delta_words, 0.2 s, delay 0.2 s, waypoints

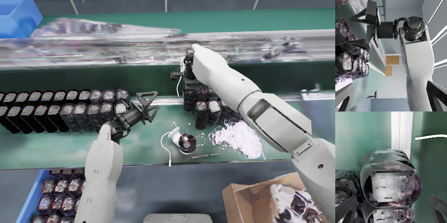R 113 676 587, 1 100 1, 0 -1 100, 89. L -53 540 399, 74 0 67, 1 -100 -1, 89. Base. Head 0 58. Camera 834, -1 84 54, 100 1 0

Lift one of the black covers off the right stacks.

R left 2 down 26 tipaway 1 L left 1 up 1 tipaway 0 B500500500
